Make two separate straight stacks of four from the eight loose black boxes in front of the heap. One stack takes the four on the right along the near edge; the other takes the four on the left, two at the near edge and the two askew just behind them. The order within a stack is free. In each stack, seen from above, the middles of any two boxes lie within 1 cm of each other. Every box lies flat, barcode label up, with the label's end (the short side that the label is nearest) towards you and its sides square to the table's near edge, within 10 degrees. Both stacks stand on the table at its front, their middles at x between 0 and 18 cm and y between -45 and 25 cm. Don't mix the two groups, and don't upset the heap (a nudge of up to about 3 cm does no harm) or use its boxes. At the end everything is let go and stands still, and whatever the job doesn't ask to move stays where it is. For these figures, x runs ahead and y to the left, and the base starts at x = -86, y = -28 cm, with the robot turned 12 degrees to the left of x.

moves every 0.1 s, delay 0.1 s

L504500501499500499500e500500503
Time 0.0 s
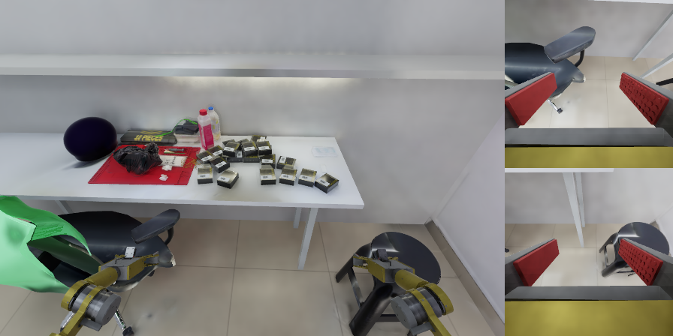C539 R605706371502570572600501497083e607645231 L399707377503569572600498498085e390645238 E500539

L518499504497500496500e501500511
L534499506494499492500e503500521
L548497507491499489500e504499531
L559493507489499489500e505496539
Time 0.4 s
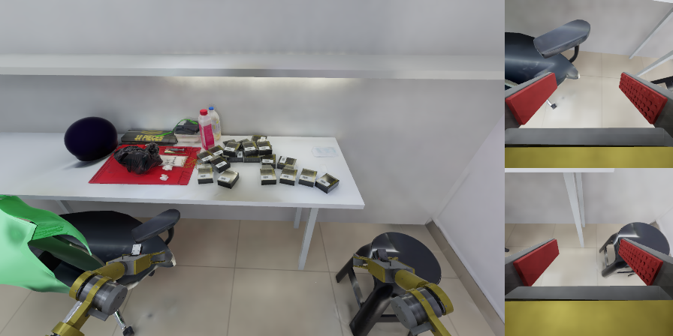C539 R605706371502570572600501497083e607645231 L408708378507574566600490500084e391645244 E500539

L565488503487500490500e507493545
L566483496485502492500e508490549
L561479490484501495500e508485551
L553475484484502498500e508481552
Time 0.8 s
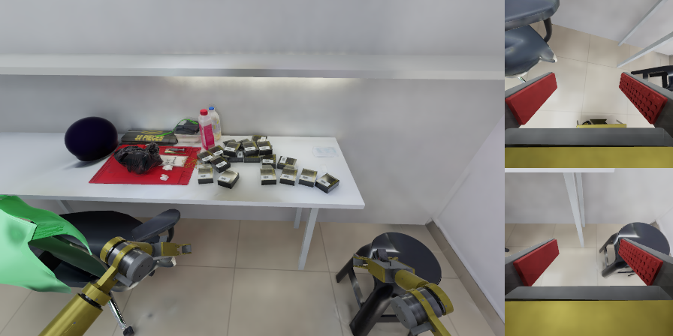C539 R605706371502570572600501497083e607645231 L434704376517586547597478506084e394641263 E500539

L541472480484502502500e508478550
L527470478486501506500e509476547
L516469479489502508500e508476540
L506472480490501510500e507476535
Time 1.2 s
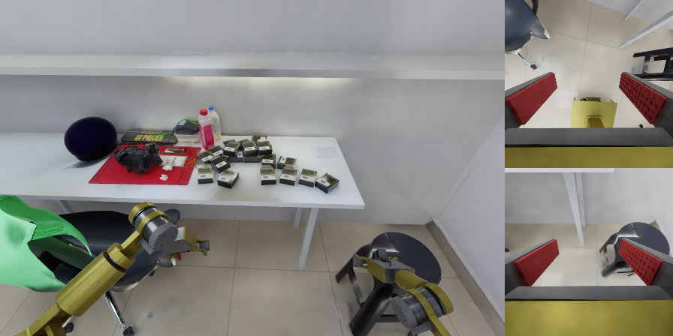C539 R605706371502570572600501497083e607645231 L448693365512596525598485510084e398632283 E500539

L499475484493500510500e507479528
L497479489496501507500e504484519
L498488493498501504500e502491511
L500495498e502496504
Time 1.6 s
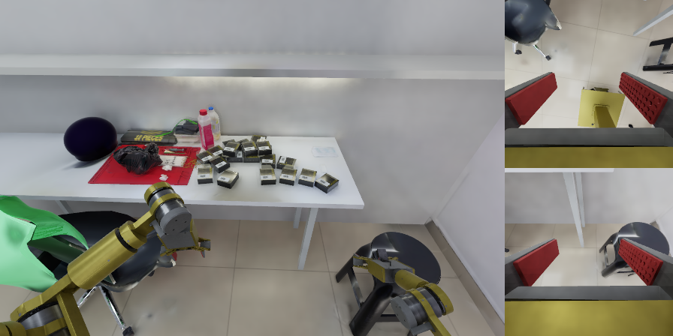C539 R605706371502570572600501497083e607645231 L448684359499599515599499511084e400624294 E500539

L502498499
L502499499
hold
L502500499
L502500499
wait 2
R495500501499500501500e500500503
R483502504497501505500e499500512
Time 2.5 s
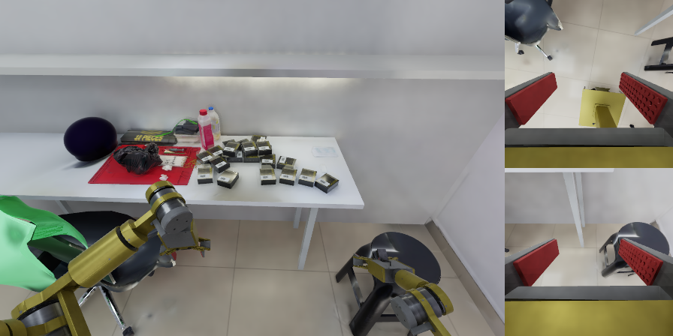C539 R605706371502570571600501497083e607645233 L448684359498599515599500511084e400624295 E500539

R466502508494502509500e497500523
R451500510491502511500e495498534
R440495509488502513500e494496542
R434491505486502512500e493492549
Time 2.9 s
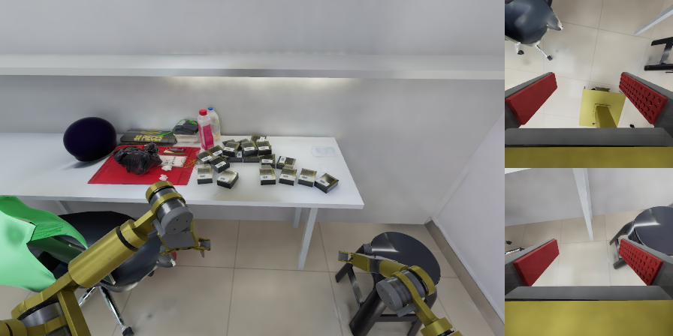C539 R589707373493578562598516492083e606644243 L448684359498599515599500511084e400624295 E500539

R433485500485502510500e492488552
R438481493483501507500e492483555
R449476488483501502500e491478556
R462473484484502497500e491475553
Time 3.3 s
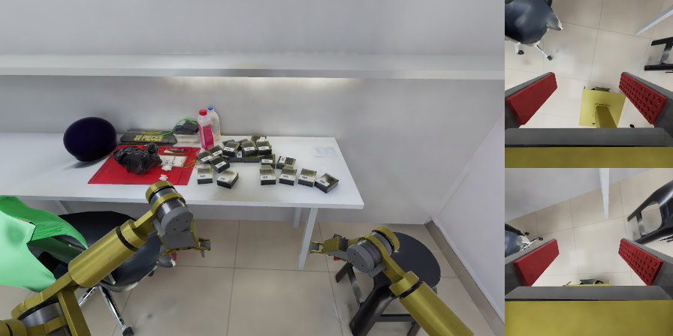C539 R561702371484590541595526482083e603638266 L448684359498599515599500511084e400624295 E500539

R475471482486502494500e491472549
R488470483488502492500e491471542
R499471484490503490500e492472536
R504474488493503490500e493475529
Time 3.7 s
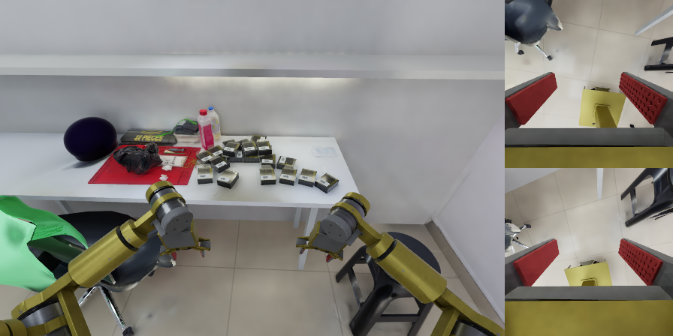C539 R553691362494598520596512473083e600627285 L448684359498599515599500511084e401624295 E500539

R506480492496502492500e495481520
R504488496498501495500e497489511
R501495500e499495505
hold
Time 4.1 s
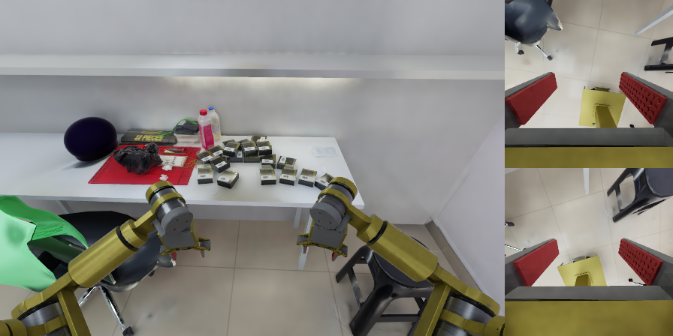C539 R554684359504599514595500470083e599620293 L448684359498599515599500511084e401624295 E500539

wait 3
B505500499
B510501499
B514501500
B517501500
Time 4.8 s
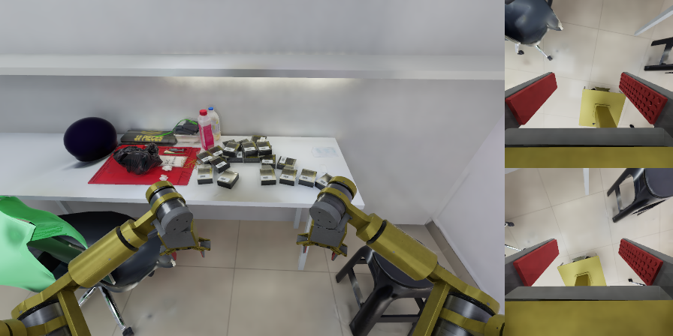C539 R554683359504599514595500470083e598620293 L448684359498599515599500511084e401624295 E500539

B518501500
B519502500
B519502500
B519502500
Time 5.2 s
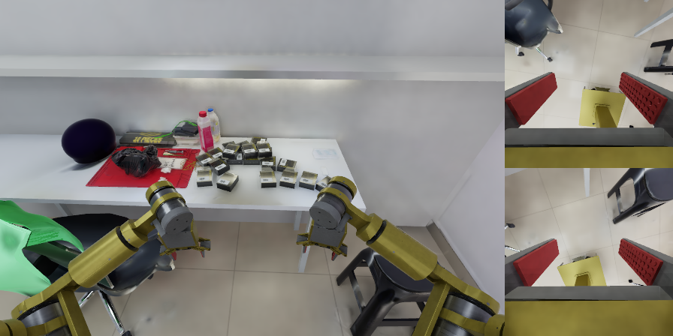C539 R553680360504599514596500472083e598617296 L446680358498599515599500513084e400620293 E500539

B518502500
B518502500
B518502500
B518502500
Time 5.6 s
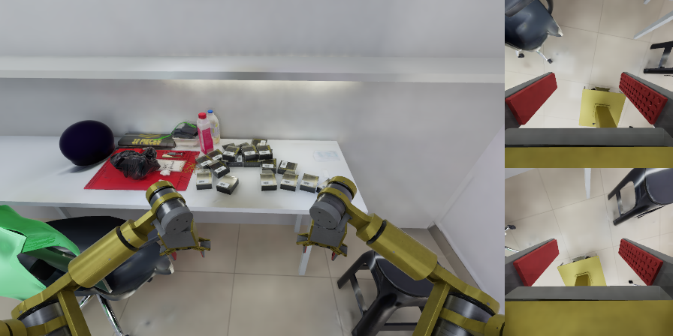C539 R553684361504599514596500471083e598621296 L447684360498599515599500511084e400624296 E500539

B519502500
B519502500
B519502500
B518502500
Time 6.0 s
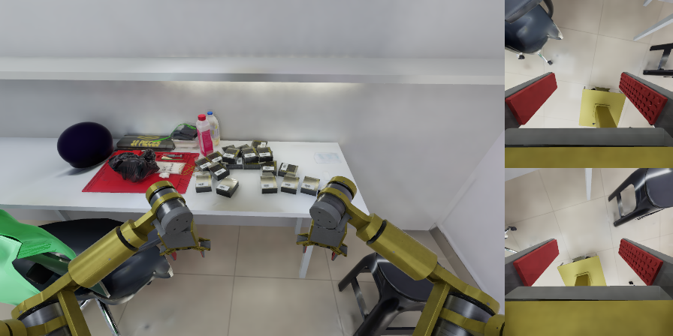C538 R554682362504599514596500471083e598619298 L447682361498599515599500512084e401622296 E500539

B518502500
B518502500
B518502500
B519501500
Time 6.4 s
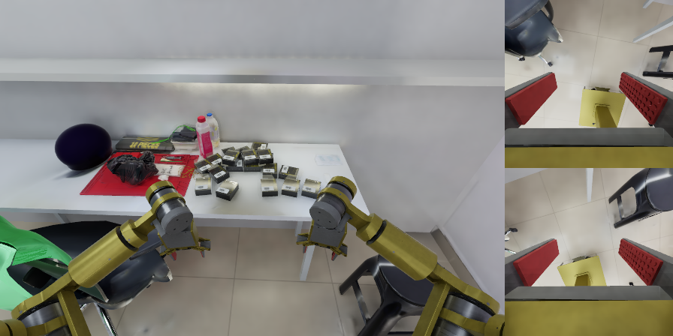C538 R552682362504599514596500471083e596619297 L445682360498599515599500512084e399622296 E500539

B519501500
B519502500
B518502500
B518502500
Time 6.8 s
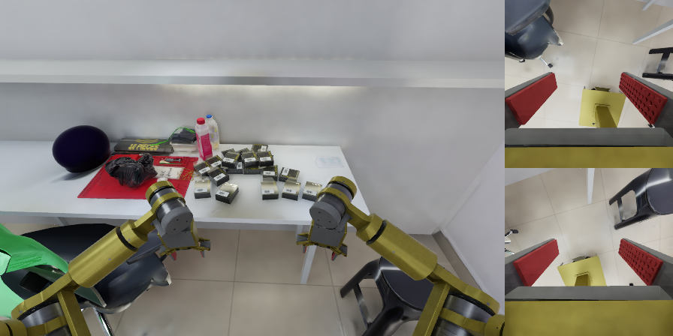C538 R554678366504599514596500470083e598614301 L447678365498599515599500511084e401618300 E500539

B518502500
B518502500
B519502500
B519502500
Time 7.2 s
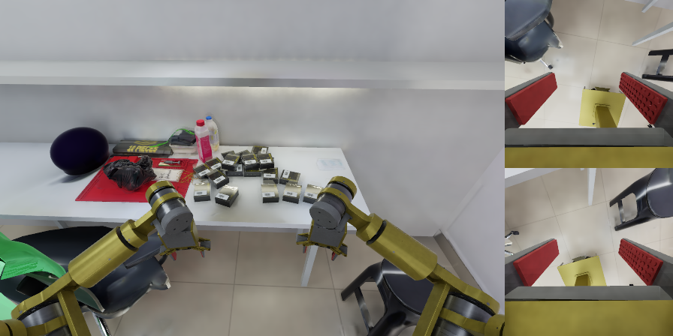C540 R553687359504599514596500471083e598623294 L447687358498599515599500512084e400627293 E500539

B519502500
B518502500
B518502500
B518502500
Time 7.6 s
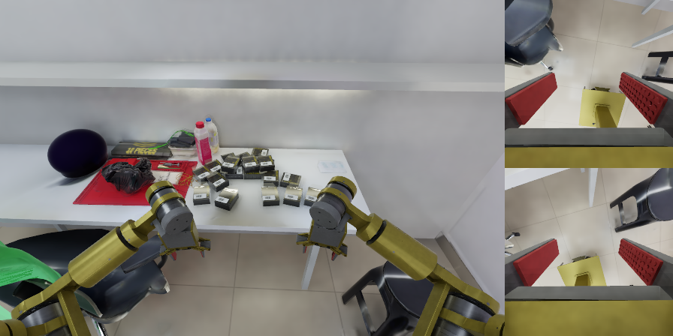C539 R554683362504599514596500471083e599620297 L447684360498599515599500512084e401624296 E500539

B518502500
B518501500
B518501500
B519502500
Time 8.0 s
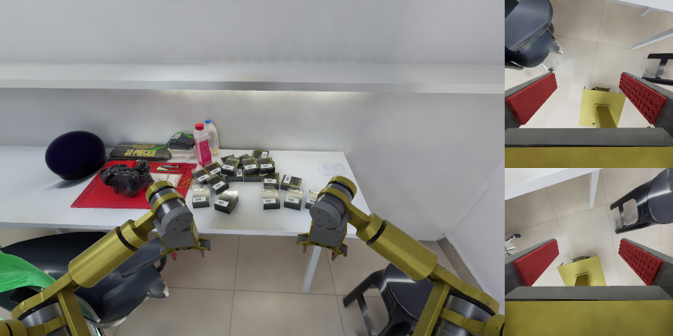C540 R551684360504599514595500470083e595621295 L444685359498599515599500511084e397625295 E500539

B519502500
B519502500
B519502500
B518502500
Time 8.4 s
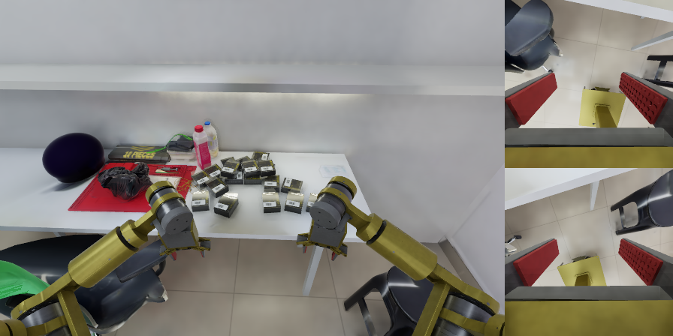C538 R550682363504599514595500470083e595618298 L444682362498599515599500511084e397622298 E500539

B518502500
B518502500
B518502500
B519502500
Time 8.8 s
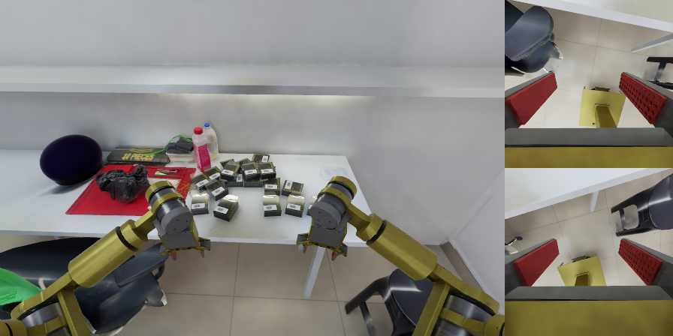C539 R551683358504599514596500471083e596619294 L444683357498599515599500512084e398623292 E500539

B519502500
B519502500
B518502500
B518502500
